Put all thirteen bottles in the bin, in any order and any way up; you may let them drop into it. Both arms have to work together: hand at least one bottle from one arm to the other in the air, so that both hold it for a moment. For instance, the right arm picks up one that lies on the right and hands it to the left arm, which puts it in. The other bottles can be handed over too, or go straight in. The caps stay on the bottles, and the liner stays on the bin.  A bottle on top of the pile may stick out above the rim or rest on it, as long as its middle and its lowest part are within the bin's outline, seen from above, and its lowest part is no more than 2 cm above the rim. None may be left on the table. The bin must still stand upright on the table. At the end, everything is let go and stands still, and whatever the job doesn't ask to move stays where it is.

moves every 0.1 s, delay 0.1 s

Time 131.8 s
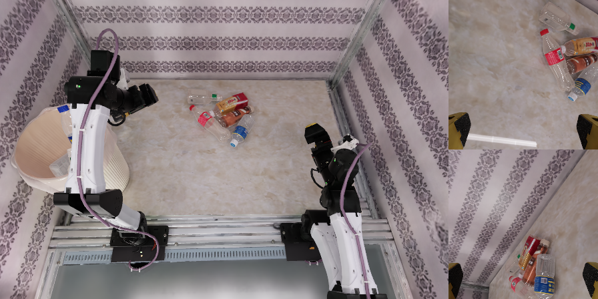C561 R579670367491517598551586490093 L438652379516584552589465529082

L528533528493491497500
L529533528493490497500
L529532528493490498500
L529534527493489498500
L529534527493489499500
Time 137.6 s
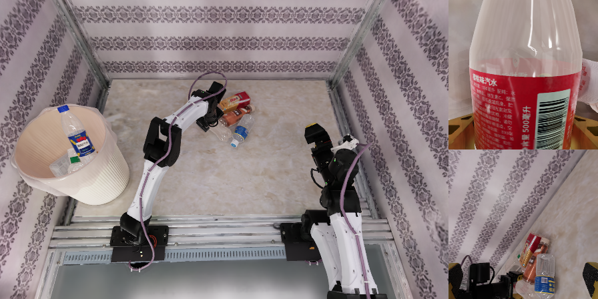C561 R579670367491517598551586490093 L490730420504595532568474568059

L498500494496502499490
L498491494496502499490
L498473494496501499490
L498455494497501499490
L494436492500506500490
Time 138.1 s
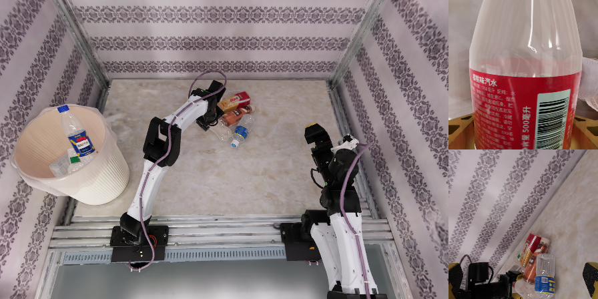C561 R579670367491517598551586490093 L490727420506595531569473567059

L487429487501510501490
L471430475501513502490
L473439476501510501490
L467429473505511500490
L462429470507512500490
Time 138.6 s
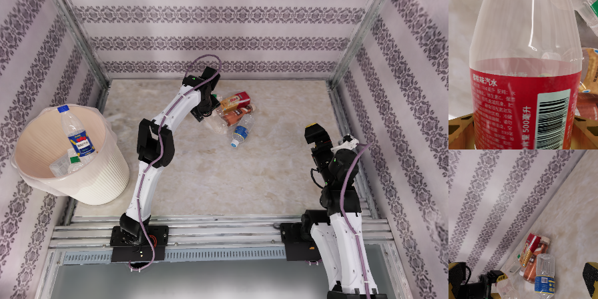C561 R579670367491517598551586490093 L485709418508594533575472560059

L455433464508513501490
L451431464510513501490
L452428466512513501490
L454429467513514502490
L455433465512514503490
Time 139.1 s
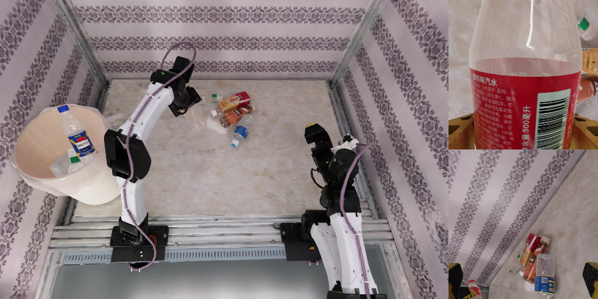C561 R579670367491517598551586490093 L467686408510591541582469548059

L454438461510513504490
L453440459510512505490
L454441457511511506490
L455441456512510507490
L456440456514509508490
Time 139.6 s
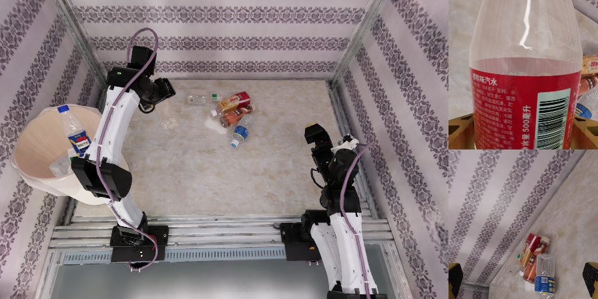C561 R579670367491517598551586490093 L447664398510584554588468534059

L456438457516508508490
L457435458518506510490
L458432458519505511490
L459432457517504513490
L459434457514503514490
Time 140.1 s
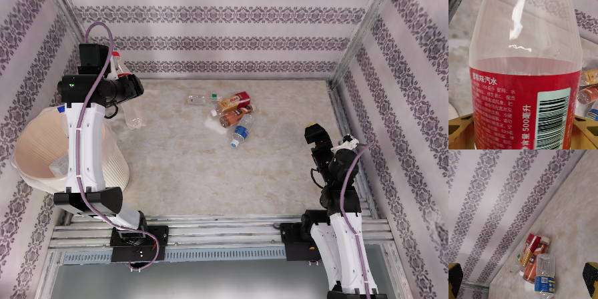C561 R579670367491517598551586490093 L426643386501574567592474528059

L464449458511501513490
L470465461507500512490
L475482466502500510490
L475485466503498510490
L473486466506497511490
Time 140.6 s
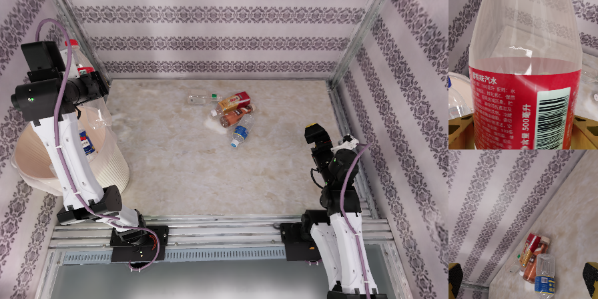C561 R579670367491517598551586490093 L407628375485566573594486532059

L473490465506496511490
L473489468507495513490
L471484474509495515490
L471484478509495515490
L468484479508495515490
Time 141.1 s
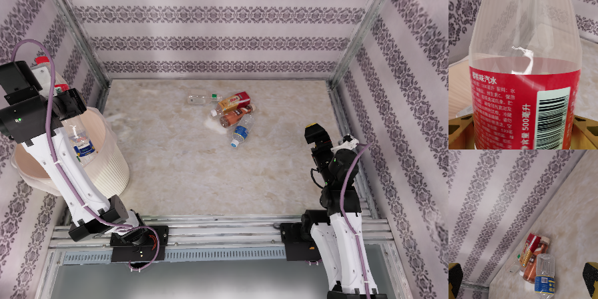C561 R579670367491517598551586490093 L392632361468566568589497545059

L469484480506495515490
L472483482506496515490
L484482488506499513490
L488482490505500512535
L491480491505500511535
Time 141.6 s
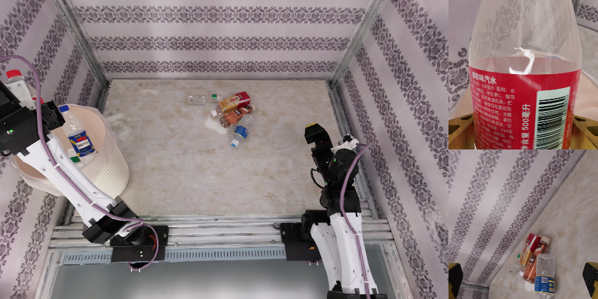C561 R579670367491517598551586490093 L378634353454565561583507555063

L490482489505499510525
L492484491504500509500
L495485493504501508500
L497484495504501508500
L498485496504501507500
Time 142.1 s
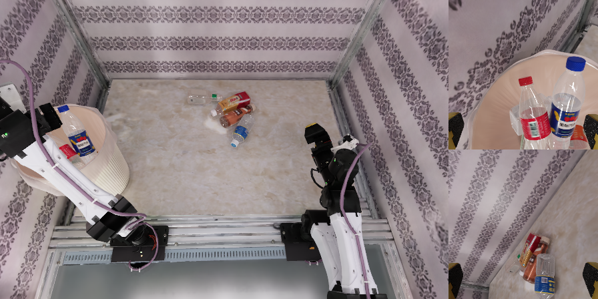C561 R579670367491517598551586490093 L373634349448563558580512558092

L497486496504501507500
L497486496504501507500
L497487497504501506500
L500487499505501506500
L501487501505502505500
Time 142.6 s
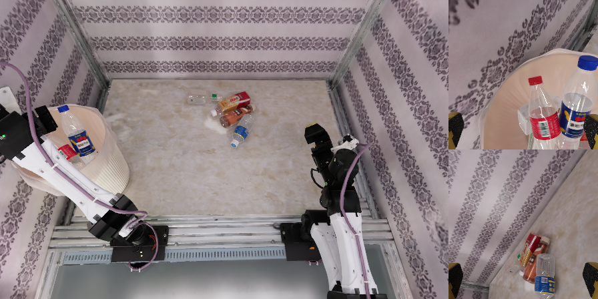C561 R579670367491517598551586490093 L370634346446563556579515560092

L503487502505502505500
L504485501505502505500
L504485501505502505500
L504485501505502505500
L504485501505502505500
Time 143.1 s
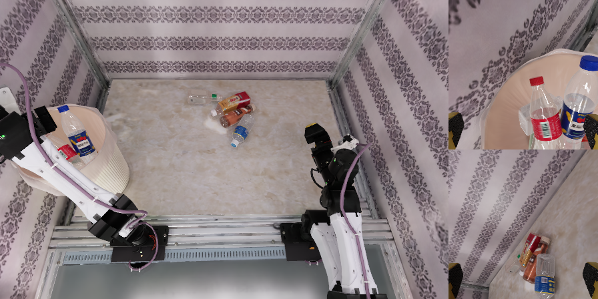C561 R579670367491517598551586490093 L370634347446563556579515560092

L504487500504502504500
L504491499503501503500
L502495499
hold
hold
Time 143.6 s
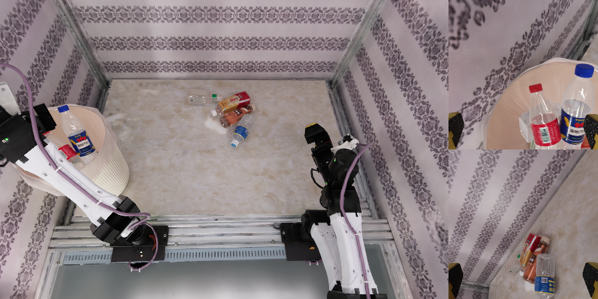C561 R579670367491517598551586490093 L371630347444558559579516559092

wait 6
L511504504499502499500
L522507508498504499500
L534511511497506498500
L540512510496505498500
L540513507495503498500
L538517504494502497487
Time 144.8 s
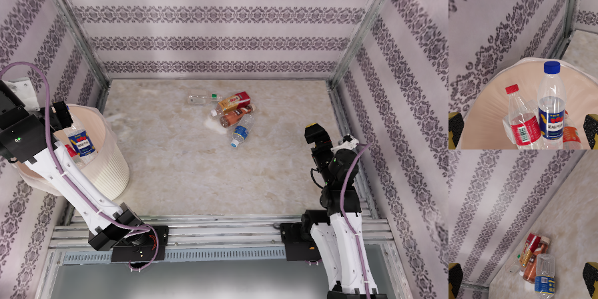C561 R579670367491517598551586490093 L382631354452558566586517548092

L536521503493500496487
L535524501492499496493
L535525500492499497500
L532527499491498497500
L530527498492498498500
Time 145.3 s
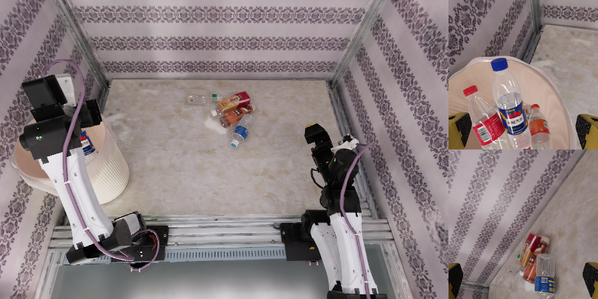C561 R579670367491517598551586490093 L401636361463561570592516535080

L528527498492498498500
L528529498492498499500
L527527499492498500500
L527528500493499500500
L526528501493499500500
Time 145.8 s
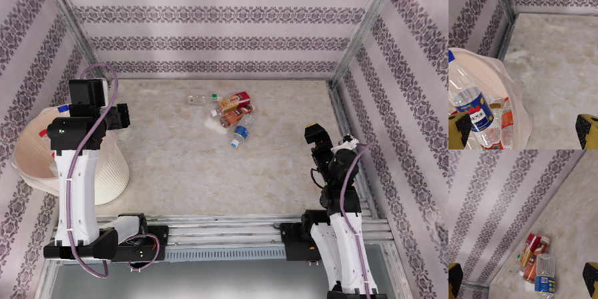C561 R579670367491517598551586490093 L418644366472566569596515524080

L525529503493499501500
L526527506494499501500
L527527509494500502500
L528527512495500502500
L529525513496501501500
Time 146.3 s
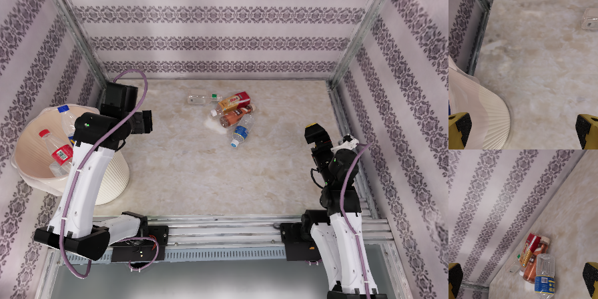C561 R579670367491517598551586490093 L432654368480572566598514514080

L530524514497501501500
L530524514498501501500
L531524514498502502500
L531525514497502502500
L531524514497502502500
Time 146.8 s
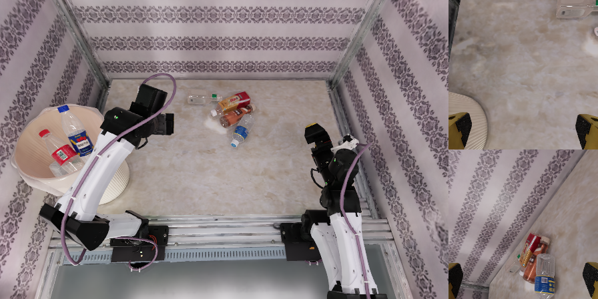C561 R579670367491517598551586490093 L447663374488576564599513503080

L531525514497503501500
L533526513497504501500
L534527513497504501500
L537527513497505500500
L538529512496506500500
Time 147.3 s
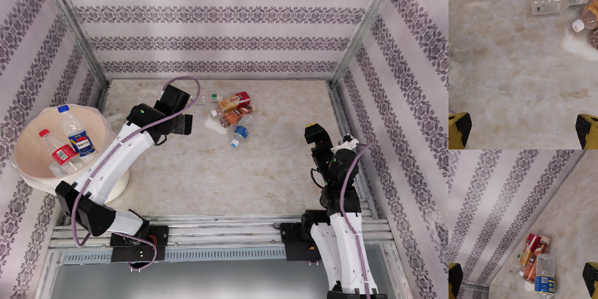C561 R579670367491517598551586490093 L461671380494578562599512495080

L538529512495506500500
L539529511495506500500
L540528511496507499500
L541523511497507498500
L542520512497507498500
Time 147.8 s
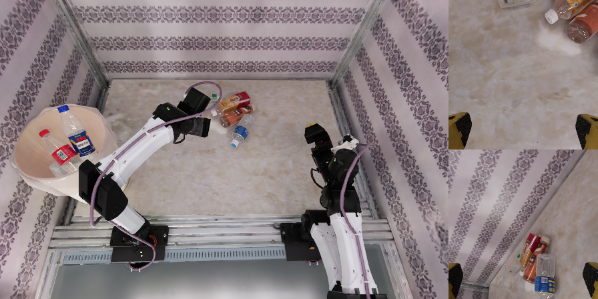C561 R579670367491517598551586490093 L475682385500582557598511484080

L543519513497507498500
L543519513497508498500
L543520512497508499500
L543520512497509499500
L543521511497509499500
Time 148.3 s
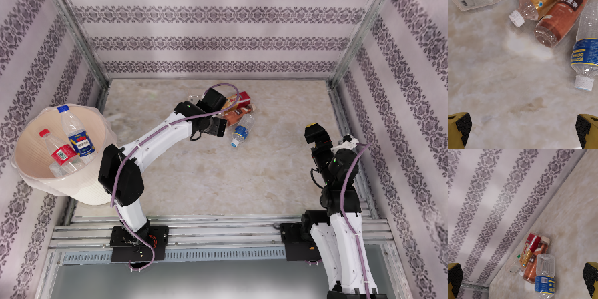C561 R579670367491517598551586490093 L491691391508584553597506475080

L543522510497509500500
L543523510497510500500
L543524510497510500500
L539524508496509500500
L534522507496508500500
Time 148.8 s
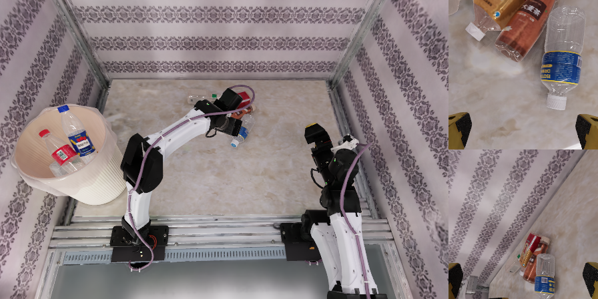C561 R579670367491517598551586490093 L506699397516586549594503465080

L527518504497507501500
L521516501498506501500
L518516500498506502500
L517516500498505502500
L516516500498505502500
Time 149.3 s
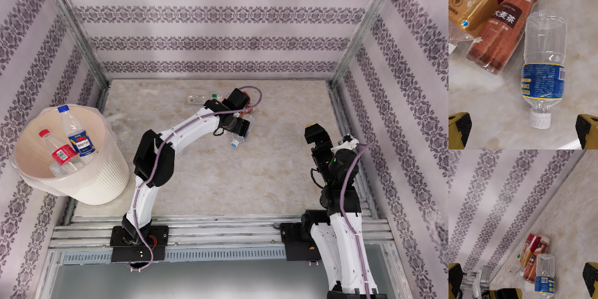C561 R579670367491517598551586490093 L514704400520586546591500459080

L514516499498504502500
L511513497498503502500
L511512498499503502500
L511512498499503502500
L512514499499503502500
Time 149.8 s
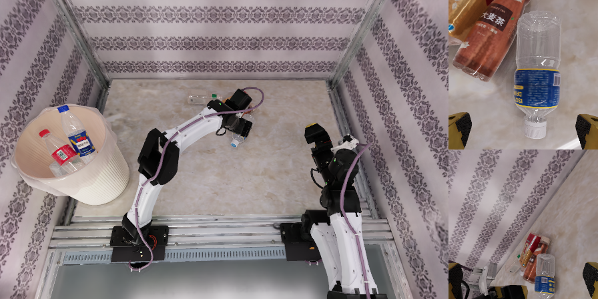C561 R579670367491517598551586490093 L516707402522587545590499457080

L511514498498503502500
L509513497498502503500
L508510496498502503500
L506509496499502503500
L505509495498502503500
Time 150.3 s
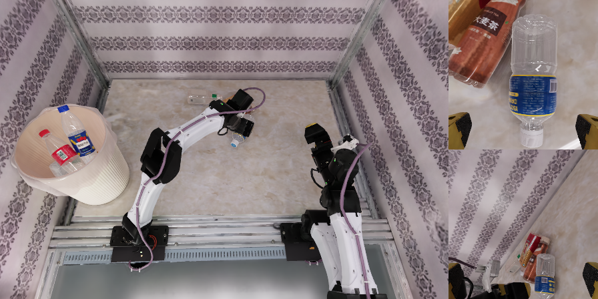C561 R579670367491517598551586490093 L518708403523587544590499456080

L504511494498502503500
L503509495498501503500
L501507496498501503500
L498504498
L496502498
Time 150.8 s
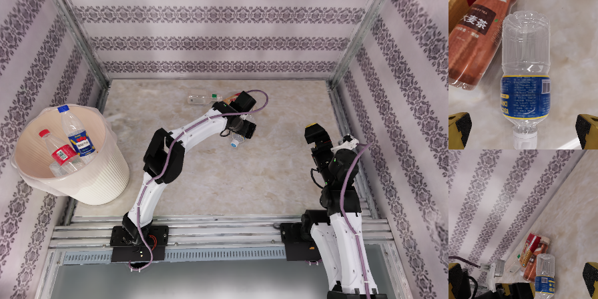C561 R579670367491517598551586490093 L520710402523587543589499454080

L495502497
L496501498
L497501499
L498500500
hold
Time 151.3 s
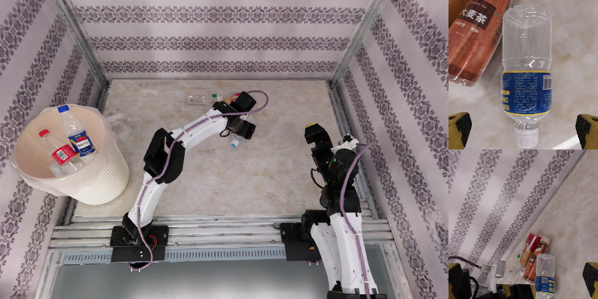C561 R579670367491517598551586490093 L520711401522588542589500454080

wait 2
L501505501
L501510502
L503520504
L505531506
L507544509
L507551510
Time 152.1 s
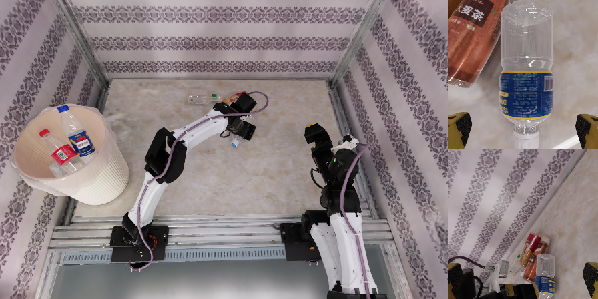C561 R579670367491517598551586490093 L520715402521589541589500454080

L508547512
L508540512503499497500
L508528512504499496500
L507521510504500496500
L506513509503500497460
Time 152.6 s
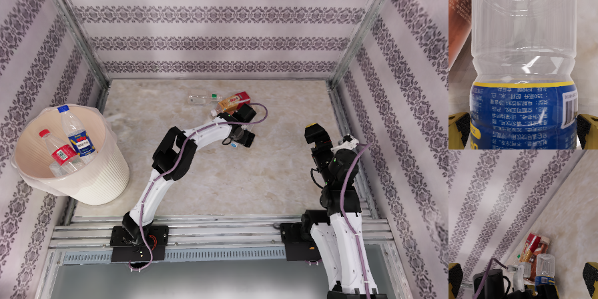C561 R579670367491517598551586490093 L521730403520590540589501454080

L504509506502500498460
L502507504502500498475
L502508504502499498477
L502507504502499498477
L501508503501499499477
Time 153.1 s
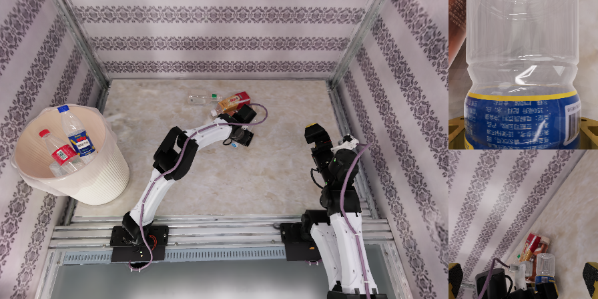C561 R579670367491517598551586490093 L523731404521589541589500454060

L500488502
L499469501
L496446500501498500490
L493425499503496500490
L476419491505493501490
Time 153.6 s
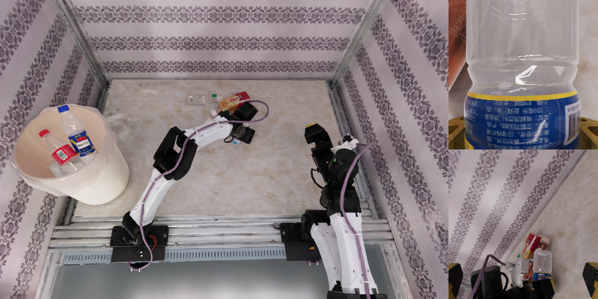C561 R579670367491517598551586490093 L524726406522588542589500454060

L474433489504493502490
L462428484507491502490
L449434480508489502490
L435439475508487503490
L449450482507489502490
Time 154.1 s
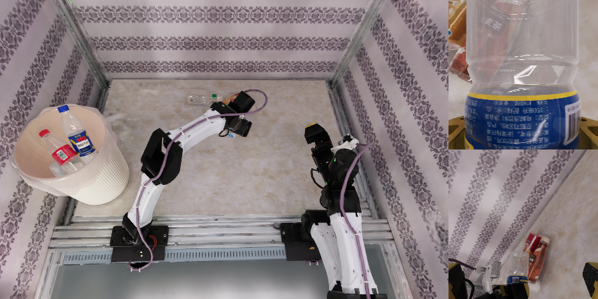C561 R579670367491517598551586490093 L515707401519586548591503458060

L448448486508488501490
L444450484509487502490
L432449477509486503490
L446454483508488502490
L445450483509488501490
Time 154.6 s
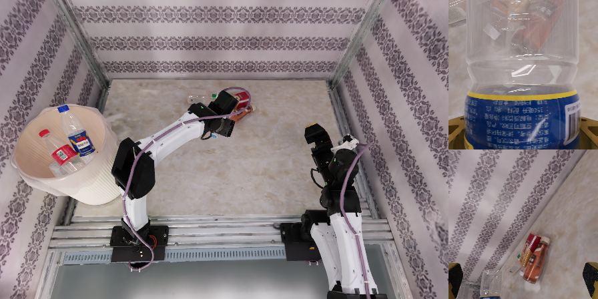C561 R579670367491517598551586490093 L497693394511582556595508469060

L442453481509487502490
L430454474508486504490
L444460479507488503490
L443458478508488503490
L440460476507488503490
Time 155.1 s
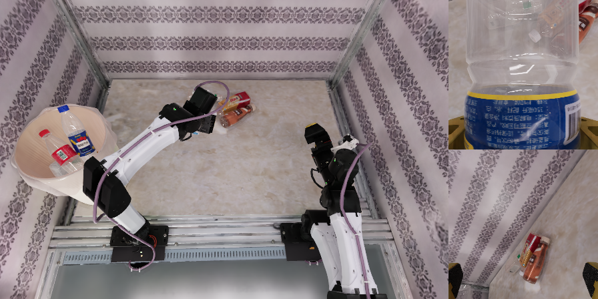C561 R579670367491517598551586490093 L481678388505576565597511480060

L429458471507487504490
L443464476506489504490
L444462474507489504490
L441464473506489505490
L431459469507488505490
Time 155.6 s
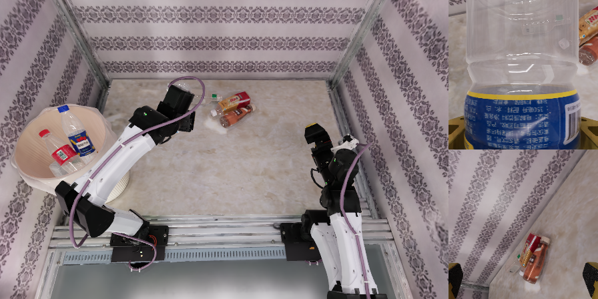C561 R579670367491517598551586490093 L463665382497571570599512492060

L444464474506490505490
L445461471507491505490
L444459471507491505490
L436454468508490505490
L433448464510490504490
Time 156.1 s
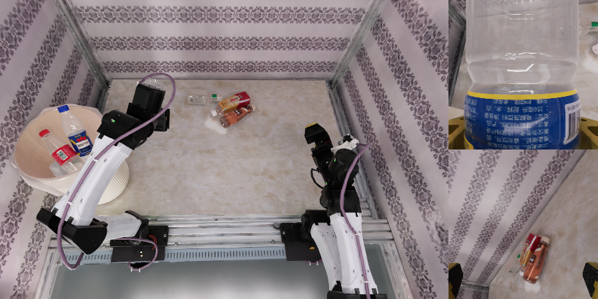C561 R579670367491517598551586490093 L446656376487567573599516504060

L442455464510492503490
L452466466507495503490
L461476470505498502490
L464484472505499502490
L465489471507499501490
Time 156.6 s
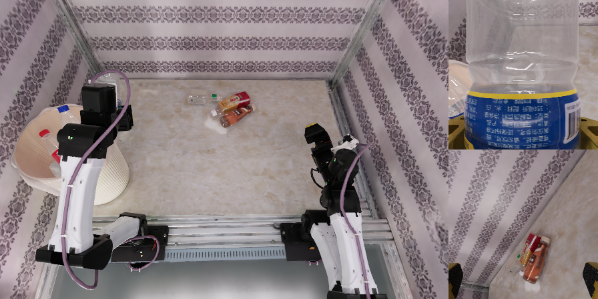C561 R579670367491517598551586490093 L419643366470559575595519523060

L468493472508500501490
L473495477509502502490
L480494486510504502490
L489491493510506503490
L496488496510507503490
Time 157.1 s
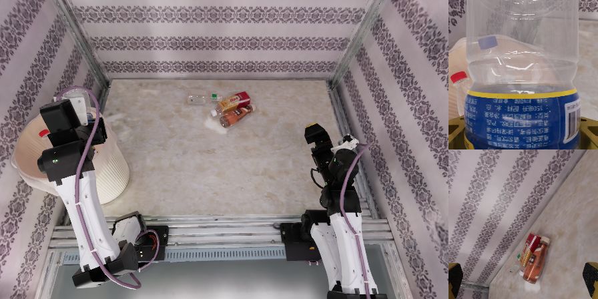C561 R579670367491517598551586490093 L401646355462559572592518534060

L498486497510506504490
L501485497510505504490
L501485496510504504490
L500485496509504504490
L498485495509503504490
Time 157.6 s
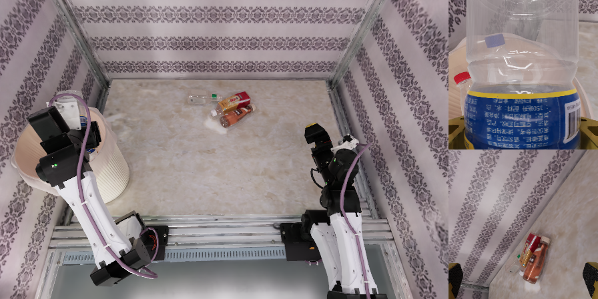C561 R579670367491517598551586490093 L397648354464557574593517533060

L501485496508503504490
L503486497508504504534
L502486496508503504534
L500486495508502504525
L500487495508502504500
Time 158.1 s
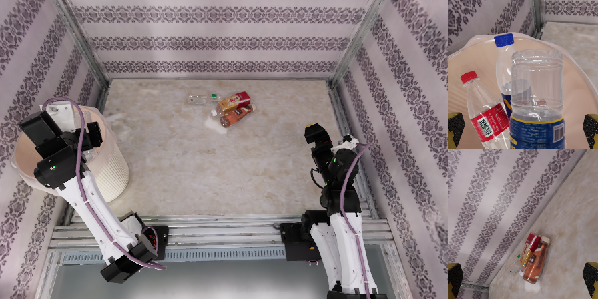C561 R579670367491517598551586490093 L394648353463555575593516534092

L504487496507503504500
L506487497507503504500
L508485498507503504500
L508486498507503504500
L507486498506502504500
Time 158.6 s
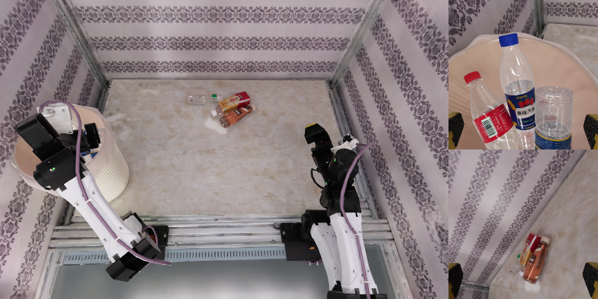C561 R579670367491517598551586490093 L393648353463554575593516534092

L507487497506502503500
L506488498505502503500
L504492499503502502500
L501497500
hold
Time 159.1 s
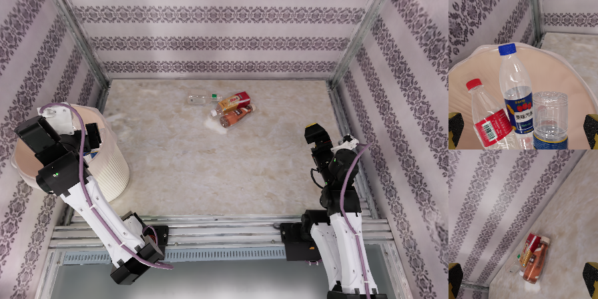C561 R579670367491517598551586490093 L395645352463549579593517533092

hold
hold
L507502507499502500500
L516504514498505500500
L525506522497508500500
L527509524496507499500
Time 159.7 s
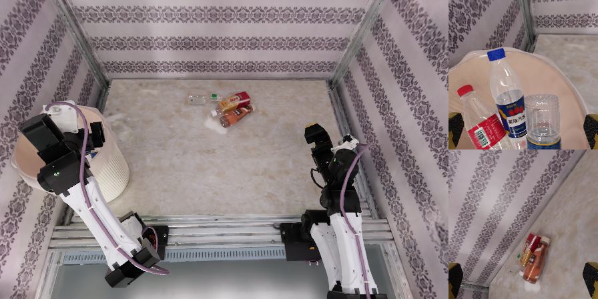C561 R579670367491517598551586490093 L400644355469549582595518526092

L524511525495505499460
L522512526494504499460
L521512526494504499472
L522510526495504500492
L523507526496504500500
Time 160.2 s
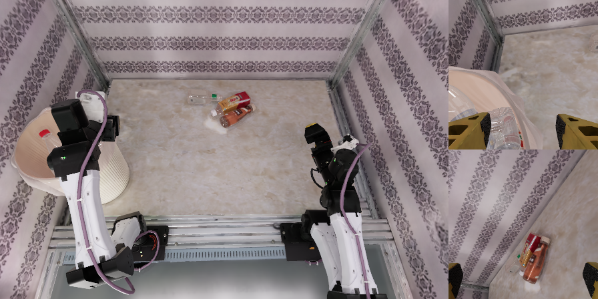C561 R579670367491517598551586490093 L414649367486555582598517505048

L524504527497504501500
L524503527498505501500
L524502527499505501500
L524504527500506500500
L525506527500507500500
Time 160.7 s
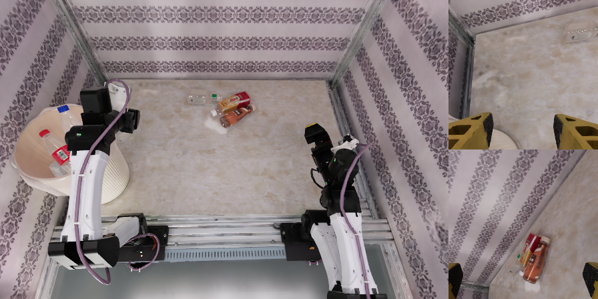C561 R579670367491517598551586490093 L427656378498562578598517489047

L526510527499507500500
L527515527498508500500
L528519526498509500500
L528522526498510500500
L531525525497512500500
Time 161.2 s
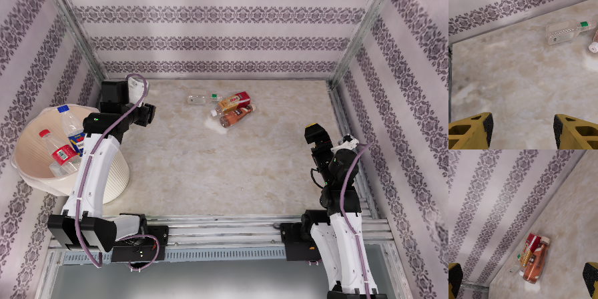C561 R579670367491517598551586490093 L437662389507565576596516477047

L533528525496513500500
L533529525495514500500
L534529524495514500500
L534528524496514500500
L535525524497515499500
